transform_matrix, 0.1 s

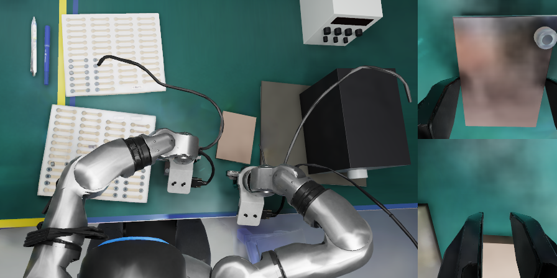R 171 -223 57, -1 0 -100, 12 99 0, 18. L 239 -78 25, -1 0 -100, 11 99 0, 59. Camera 143 -6 846, 17 -18 -97, -4 -98 17
right matrix: -0.993 0.120 -0.007 0.171 0.120 0.993 -0.001 -0.223 0.007 -0.002 -1.000 0.057; gripper: 0.018
left matrix: -0.993 0.115 -0.008 0.239 0.115 0.993 -0.001 -0.078 0.008 -0.002 -1.000 0.025; gripper: 0.059

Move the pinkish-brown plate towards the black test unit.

right matrix: -0.993 0.119 -0.008 0.171 0.119 0.993 -0.001 -0.222 0.008 -0.002 -1.000 0.057; gripper: 0.020
left matrix: -0.993 0.118 -0.002 0.241 0.118 0.993 0.005 -0.077 0.002 0.004 -1.000 0.017; gripper: 0.049
